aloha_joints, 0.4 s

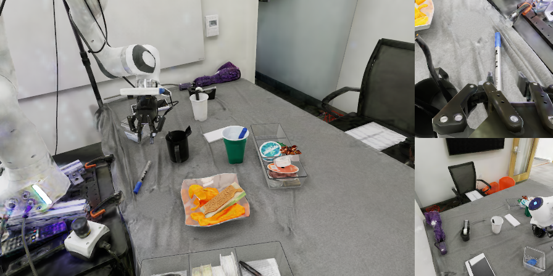R joints 3 15 18 -140 -31 116 -15, 337 38 109, -34 -56 -76, -85 53 -1, 39. Camera 242 -737 606, 33 76 -56, 90 -44 -6
[0.052, 0.262, 0.310, -2.437, -0.542, 2.026, -0.254, 0.46]

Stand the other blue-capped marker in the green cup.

[0.086, 0.397, 0.283, -2.493, -0.790, 2.193, -0.200, 0.46]
